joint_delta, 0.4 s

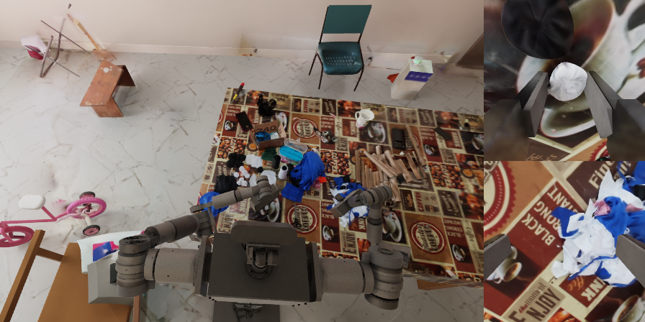R joints 126 -58 -90 -119 42 133 -20, 373 -418 130, 28 0 -96, 62 -76 18, 80. L joints -122 -114 159 -73 -27 97 -114, 386 -64 18, -4 -14 -99, 61 -79 9, 27. Camera -121 45 1331, 52 3 -86, 6 -100 0

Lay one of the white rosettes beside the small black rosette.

L508500495496511497506515
